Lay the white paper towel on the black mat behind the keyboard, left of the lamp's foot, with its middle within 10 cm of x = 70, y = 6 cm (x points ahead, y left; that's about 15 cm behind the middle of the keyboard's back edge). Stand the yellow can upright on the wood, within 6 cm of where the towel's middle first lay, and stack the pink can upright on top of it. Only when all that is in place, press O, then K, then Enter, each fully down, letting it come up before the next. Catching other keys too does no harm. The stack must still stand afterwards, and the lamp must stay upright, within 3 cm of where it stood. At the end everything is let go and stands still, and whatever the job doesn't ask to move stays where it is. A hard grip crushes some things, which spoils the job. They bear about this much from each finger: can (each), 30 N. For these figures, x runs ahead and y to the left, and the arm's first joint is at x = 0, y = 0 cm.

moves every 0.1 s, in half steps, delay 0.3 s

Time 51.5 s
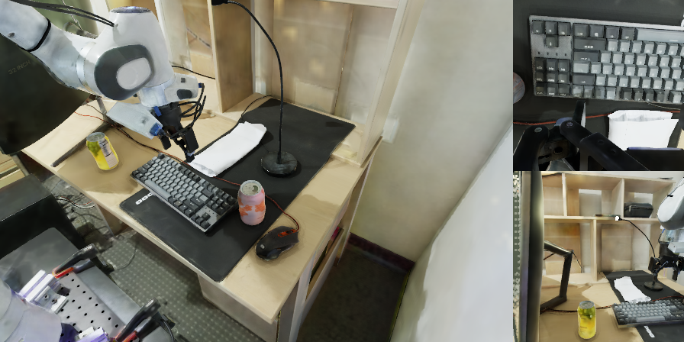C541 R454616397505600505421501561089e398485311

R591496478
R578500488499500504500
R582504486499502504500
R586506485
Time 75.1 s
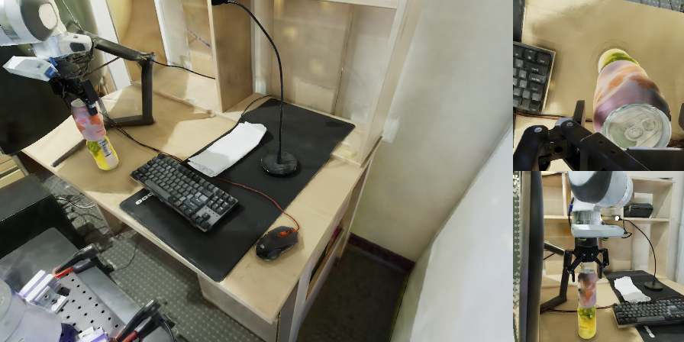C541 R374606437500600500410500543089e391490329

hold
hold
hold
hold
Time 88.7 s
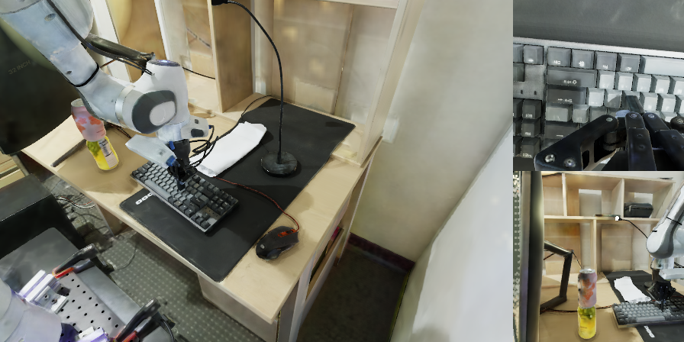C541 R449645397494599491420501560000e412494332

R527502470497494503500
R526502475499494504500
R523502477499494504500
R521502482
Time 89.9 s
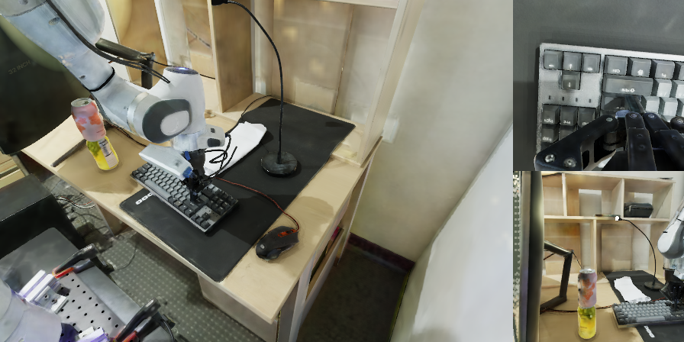C541 R457645388493599490419501559000e415494330

R504502496
R503502497
hold
R497502503
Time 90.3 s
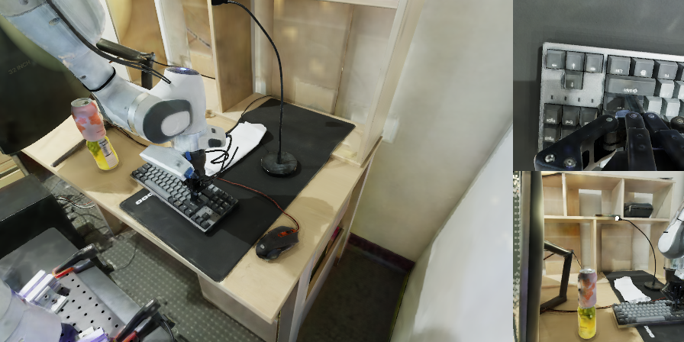C541 R458645388493599490419500558000e415494330

R497502506
R500502506
R501502504
R504502504
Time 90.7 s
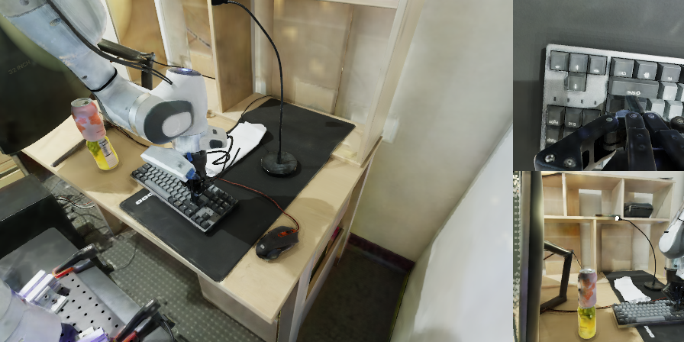C541 R458645387492599489418500558000e415494329

R503502503
R503502503
hold
hold
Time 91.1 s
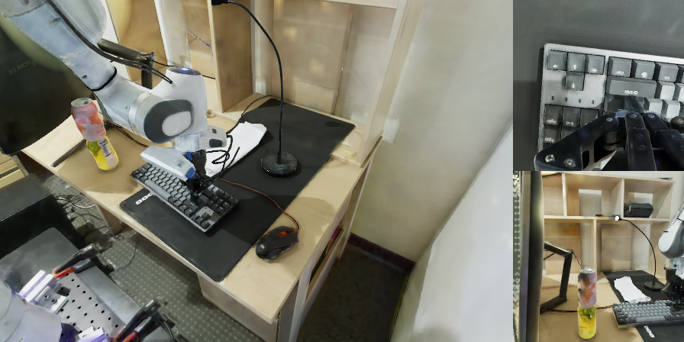C541 R458645388492599489418500557000e416494329

R500508500
R497512500
R496516501
R499518504
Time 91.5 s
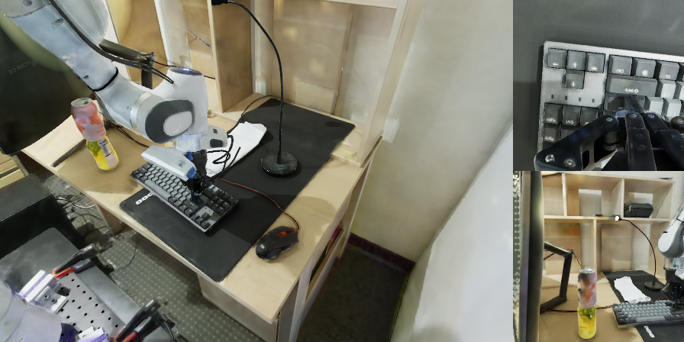C541 R458646388492599489418500558000e416495330

R501520507
R503520508
R504522510
R500500500500500500500
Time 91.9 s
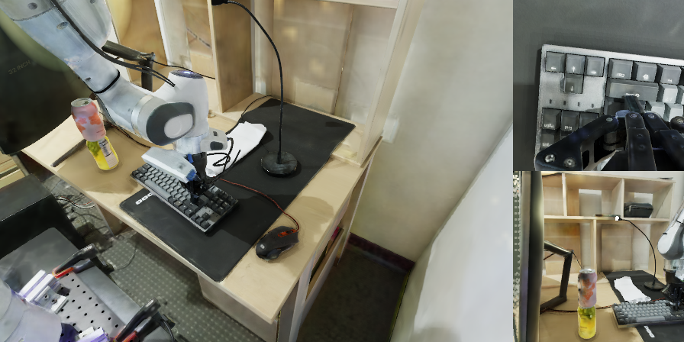C541 R458648387491599488418499558000e417495331

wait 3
R500476500
R499450499
R497412494500500500530
R492376489501500499530
R482358476501498499540
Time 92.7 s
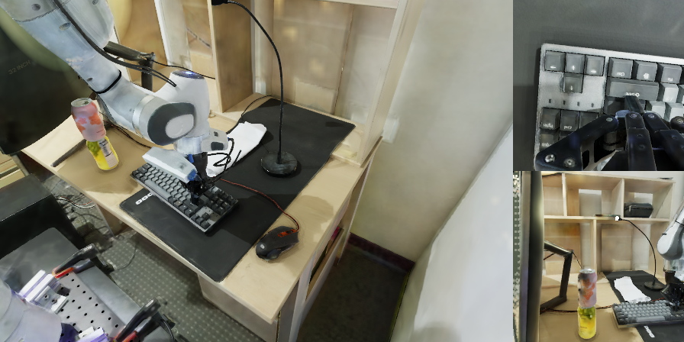C541 R458647388490599487418499558000e416494330

R470352462503498497540
R462372450503498497540
R456394442503498497540
R462432450503498497540
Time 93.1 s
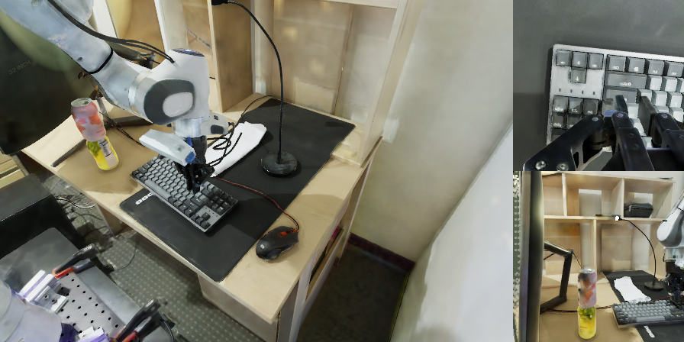C541 R458631388490599487419499558028e410490323

R472462463503498497540
R480484474501498499534
R486496483501498499525
R489498486503498500516
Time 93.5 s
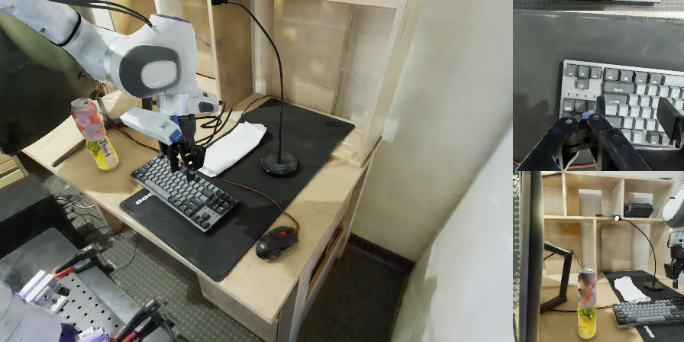C541 R454618383491599487419500558063e401486313

R490496490503498500508
R493494493
R497492494
R500494497
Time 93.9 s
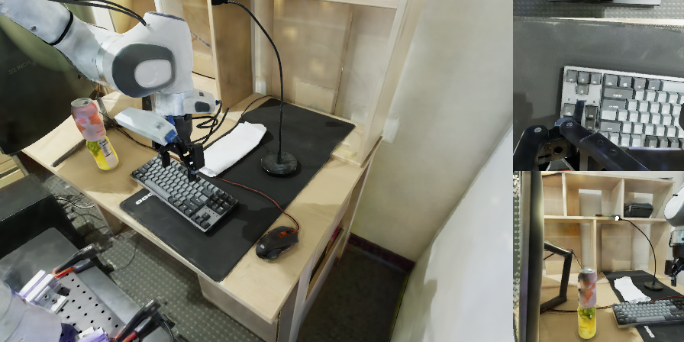C541 R453619381490599487418499558089e400485311

hold
hold
R503504503
R503504503
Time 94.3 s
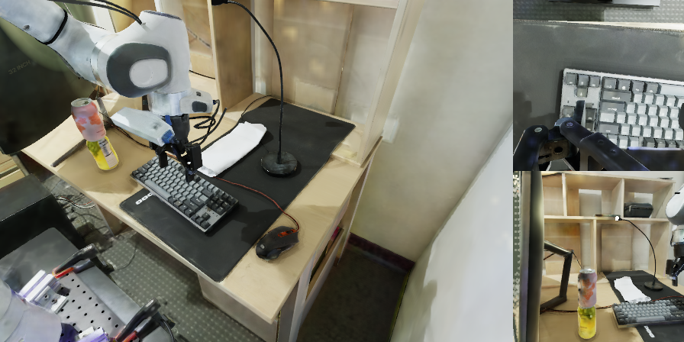C541 R452617380490599488418499557089e398484309

R503504503
R503504503
R503504503
R501504501
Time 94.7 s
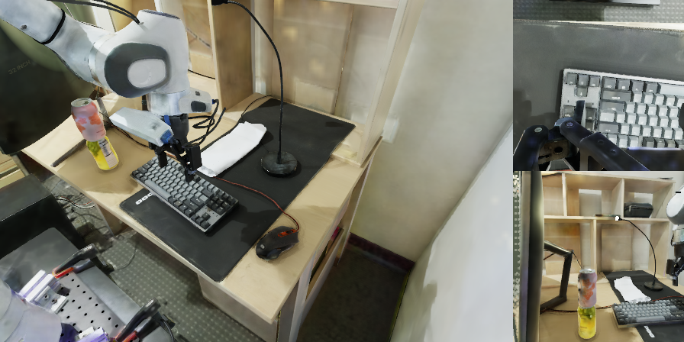C541 R452617380491599488418499557089e398484309

R500504503
R500504503
R500504503
R500504503
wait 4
R500498503
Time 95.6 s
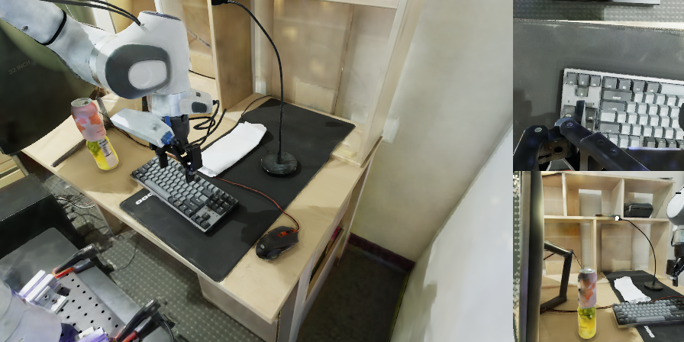C541 R452618380491599488418499557089e398484309

R500498503
R501498501
R501498501
hold
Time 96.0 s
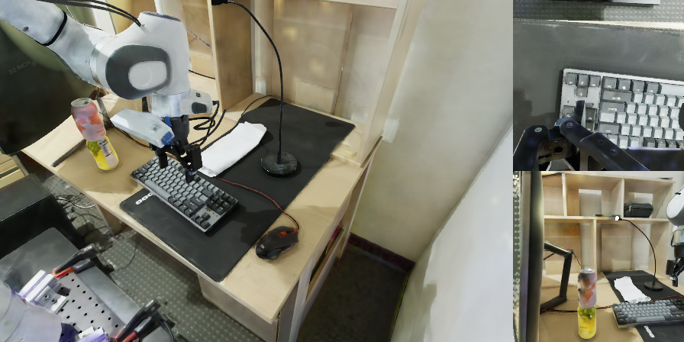C541 R452618380491599488418499557089e398484309

hold
hold
hold
hold
